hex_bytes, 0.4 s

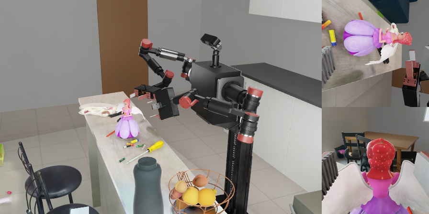R -146 615 1854, -59 4 -80, -80 0 59, 60. L -48 594 1594, -67 46 58, -23 -88 43, 70. Camera 837, 0 34 94, 100 0 0

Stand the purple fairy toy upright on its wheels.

8057FD7F8800800800259800800800800800800000
